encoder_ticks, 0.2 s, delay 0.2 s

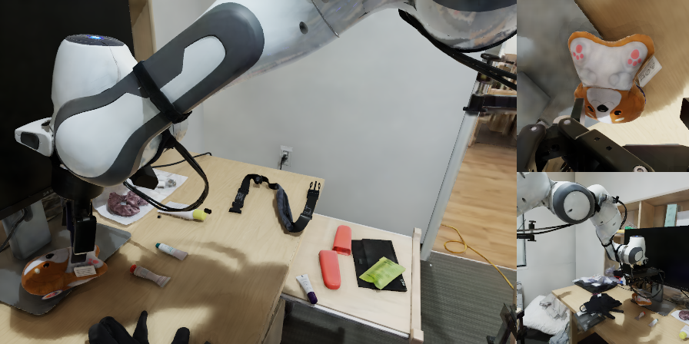R joints -8 55 23 -78 -21 145 -48, 782 145 117, 23 14 -96, -90 40 -16, 88. Camera 267 376 519, 48 -74 -46, -83 -56 5
1954,2676,2309,1157,1815,3700,1503,88

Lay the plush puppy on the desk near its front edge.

1950,2708,2316,1201,1819,3712,1485,88
